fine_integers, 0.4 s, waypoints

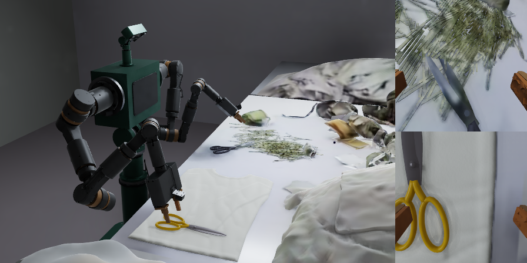R 458 -569 97, 26 -1 -97, -3 -100 0, 72. L 452 320 128, 74 13 -66, 41 -86 30, 72. Camera 947 -1675 815, -32 88 -34, 94 34 0
45828,-56898,9669,31061,-422,4130,7184,45213,31979,12805,26601,7899,12585,7200

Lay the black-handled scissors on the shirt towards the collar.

45884,-56663,9607,31135,-375,4034,7200,45641,26029,6502,28088,12711,7478,7200
